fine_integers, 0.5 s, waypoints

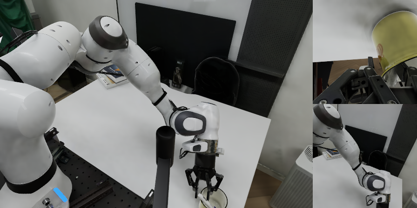R 334 -380 71, -55 -28 -79, 20 -96 20, 35. Camera -97 -462 809, 66 44 -60, 55 -83 0
33448,-37969,7091,27455,1947,-8760,3506

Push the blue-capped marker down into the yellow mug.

37325,-35873,13798,27577,1850,-8684,5327
